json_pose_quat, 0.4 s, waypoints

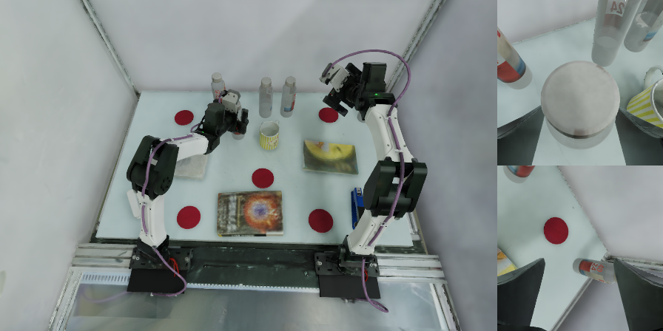R 523 -303 256, 80 29 -53, 60 -53 60, 87. L 529 76 114, 86 -38 -33, -40 -92 1, 85. Camera -175 -24 950, 50 5 -86, 4 -100 -3
{"right": {"position": [0.523, -0.303, 0.256], "rotation": [0.108, 0.738, 0.472, 0.470], "gripper": 0.087}, "left": {"position": [0.529, 0.076, 0.114], "rotation": [0.120, 0.800, -0.164, 0.565], "gripper": 0.085}}

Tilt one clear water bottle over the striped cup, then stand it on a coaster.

{"left": {"position": [0.529, 0.075, 0.115], "rotation": [0.122, 0.799, -0.165, 0.564], "gripper": 0.030}}
